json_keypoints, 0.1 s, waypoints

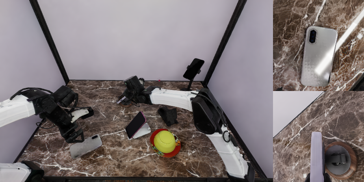R 459 46 122, 77 30 -56, -17 -75 -63, 13. L 182 269 119, 5 -26 -96, -77 -63 13, 94. Camera -144 5 660, 76 0 -65, 0 -100 1
{"right": {"points": [366.7, 10.3, 189.7, 462.1, 58.6, 132.8, 456.5, 33.6, 111.9]}, "left": {"points": [175.7, 300.8, 234.5, 138.0, 233.3, 126.4, 225.4, 305.3, 111.4]}}

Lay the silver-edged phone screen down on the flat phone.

{"right": {"points": [352.4, 8.5, 252.3, 447.2, 55.5, 194.8, 445.2, 40.0, 182.4]}, "left": {"points": [184.0, 299.1, 245.3, 145.2, 213.7, 151.0, 218.5, 295.0, 116.9]}}
